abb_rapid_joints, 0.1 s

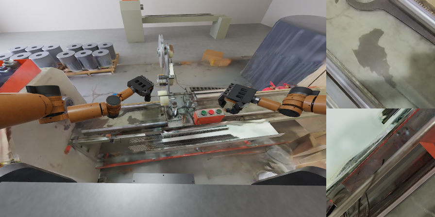R joints 130 -17 17 80 -128 -33 14, 622 -425 260, 0 0 -100, -98 -20 0, 30, tips -96 -78 145, -90 -107 149, -67 -124 145, -37 -90 42, -19 -109 34. L joints -135 -68 -30 63 -128 26 -95, 739 130 245, -1 3 -100, 100 6 0, 5, tips -97 84 139, -79 90 137, -51 99 131, -36 90 43, -18 109 35. Torso joints 572. Base. Head 0 50. Camera 97 1 853, 65 1 -76, 1 -100 0
T_ROB_R: MoveAbsJ [130.4,-17.3,16.8,80.4,-127.6,-33.2,14.0], vmax, fine, tool0;
T_ROB_R: g_MoveTo 30.1;
T_ROB_R: Set_thumb [-96.4,-78.3,144.7];
T_ROB_R: Set_index [-89.6,-106.8,148.5];
T_ROB_R: Set_middle [-66.8,-124.4,145.3];
T_ROB_R: Set_ring [-37.4,-90.4,42.3];
T_ROB_R: Set_little [-19.1,-109.3,34.3];
T_ROB_L: MoveAbsJ [-134.6,-68.4,-30.2,62.7,-128.0,26.1,-95.0], vmax, fine, tool0;
T_ROB_L: g_MoveTo 5.3;
T_ROB_L: Set_thumb [-97.3,83.9,138.5];
T_ROB_L: Set_index [-78.8,89.9,136.6];
T_ROB_L: Set_middle [-50.7,98.7,131.2];
T_ROB_L: Set_ring [-36.5,90.3,43.4];
T_ROB_L: Set_little [-18.1,108.9,35.5];
Set_torso [571.6];
Set_base [0.0,0.0,0.0];
Set_head [0.1,50.0];

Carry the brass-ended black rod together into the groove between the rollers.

T_ROB_R: MoveAbsJ [130.0,-17.7,16.8,80.0,-127.3,-33.6,13.6], vmax, fine, tool0;
T_ROB_R: g_MoveTo 29.7;
T_ROB_R: Set_thumb [-96.3,-78.6,144.4];
T_ROB_R: Set_index [-89.5,-106.7,148.5];
T_ROB_R: Set_middle [-66.7,-124.4,145.2];
T_ROB_R: Set_ring [-37.7,-90.7,41.8];
T_ROB_R: Set_little [-19.1,-109.4,34.3];
T_ROB_L: g_MoveTo 4.9;
T_ROB_L: Set_thumb [-97.3,84.3,138.0];
T_ROB_L: Set_index [-78.8,90.0,136.6];
T_ROB_L: Set_middle [-51.0,99.2,131.5];
T_ROB_L: Set_ring [-36.8,90.6,42.9];
T_ROB_L: Set_little [-18.1,109.0,35.4];
Set_head [0.0,49.8];
